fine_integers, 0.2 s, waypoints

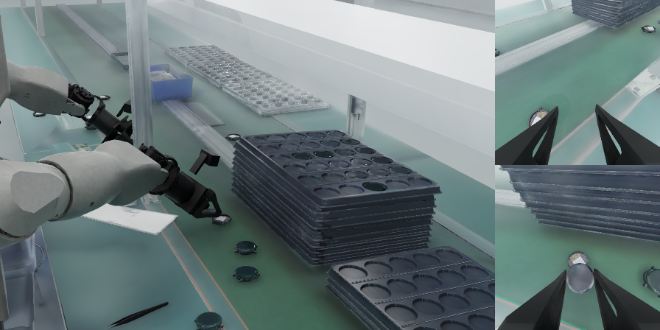R 520 -41 42, 71 22 -67, 24 -97 -6, 43. L 464 384 50, 66 -45 -60, -58 -81 -3, 60. Camera 106 -1238 635, 36 86 -36, 92 -39 0
51950,-4057,4225,-27265,-3007,-11961,4325,46437,38442,4978,24766,-8164,12584,5964

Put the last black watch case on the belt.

52056,-3896,4546,-27221,-2977,-12049,3716,50279,43500,3954,24782,-8205,12718,5933
